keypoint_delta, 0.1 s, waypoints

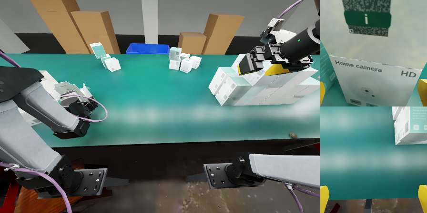R 342 157 300, -1 89 46, 100 0 2, 93. L -458 391 355, -63 17 76, 77 -1 64, 93. Camera 466, 2 76 65, 100 -2 0

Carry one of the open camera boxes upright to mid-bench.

L487505505508512499504508505
